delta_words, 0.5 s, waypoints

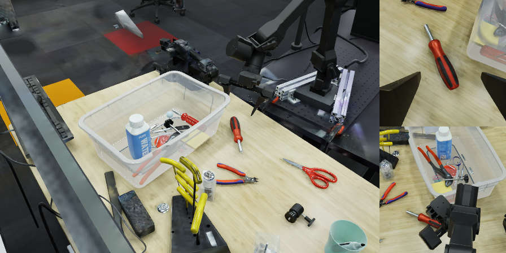R 163 641 865, -29 81 -51, -92 -10 37, 86. Camera 715, 0 64 77, 100 0 0

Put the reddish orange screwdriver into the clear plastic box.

R left 4 down 29 tipaway 0 close 16
